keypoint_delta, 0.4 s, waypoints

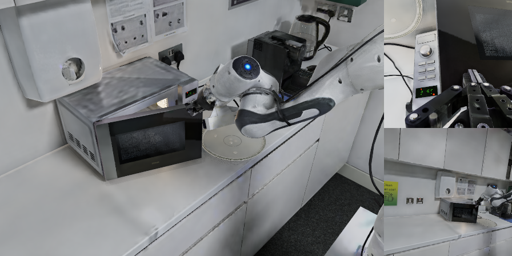R 4 639 980, -39 74 55, -86 -9 -49, 0. Camera 879, 0 58 81, 100 0 0

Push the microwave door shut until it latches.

R470512583485491502480491493
